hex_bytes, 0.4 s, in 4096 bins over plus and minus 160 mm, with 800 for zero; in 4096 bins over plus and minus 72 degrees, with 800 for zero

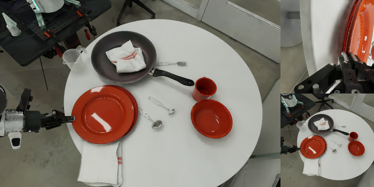R -270 697 239, 78 57 25, 54 -82 18, 8. Camera 741, 1 89 46, 100 -1 0

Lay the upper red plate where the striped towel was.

8089C56B1800800800FFB
